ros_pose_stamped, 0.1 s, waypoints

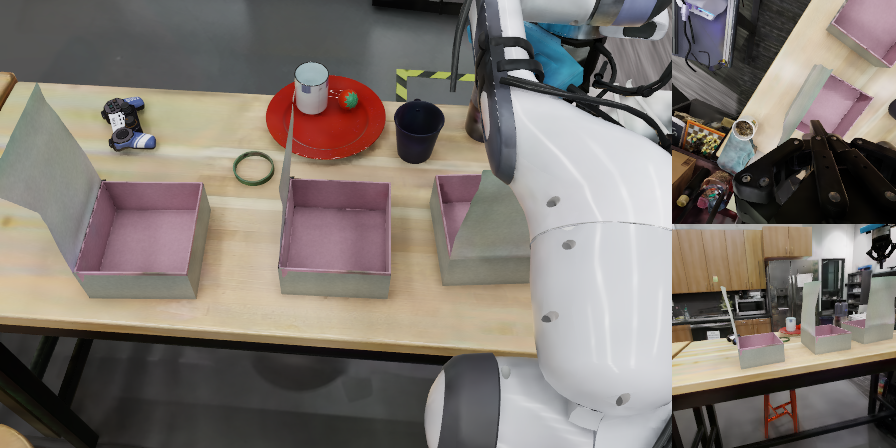R 433 -245 377, -10 1 -99, 97 20 -10, 0. Camera 5 175 941, 55 -19 -81, -32 -95 0
pose: {position: {x: 0.4331, y: -0.2453, z: 0.3775}, orientation: {x: -0.631, y: -0.774, z: 0.029, w: 0.044}}
gripper: {position: 0.0000}

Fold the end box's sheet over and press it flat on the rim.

pose: {position: {x: 0.3858, y: -0.2444, z: 0.3627}, orientation: {x: -0.710, y: -0.704, z: 0.015, w: 0.030}}
